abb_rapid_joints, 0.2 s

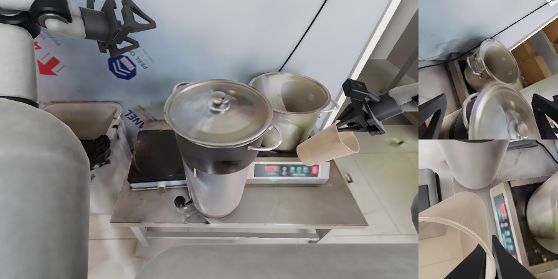R joints 8 117 9 -120 57 -6 -53, 475 -283 420, 19 60 -78, 98 -19 9, 6. L joints -30 33 19 -101 106 79 18, 598 219 614, 62 -69 -37, -37 -68 64, 87. Torso joints 466. Base. Camera 65 59 794, 70 0 -71, 0 -100 0
T_ROB_R: MoveAbsJ [8.4,116.9,8.9,-120.2,56.9,-5.8,-52.9], vmax, fine, tool0;
T_ROB_R: g_MoveTo 5.6;
T_ROB_L: MoveAbsJ [-29.9,32.7,18.6,-100.7,105.7,78.7,17.8], vmax, fine, tool0;
T_ROB_L: g_MoveTo 86.9;
Set_torso [465.6];
Set_base [0.0,0.0,0.0];

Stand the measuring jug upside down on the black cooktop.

T_ROB_R: MoveAbsJ [2.7,116.5,1.2,-120.2,58.8,-10.4,-53.5], vmax, fine, tool0;
T_ROB_R: g_MoveTo 0.0;
T_ROB_L: MoveAbsJ [-29.6,36.5,16.8,-99.9,112.2,75.7,18.3], vmax, fine, tool0;
T_ROB_L: g_MoveTo 87.6;
Set_base [0.0,0.0,0.2];
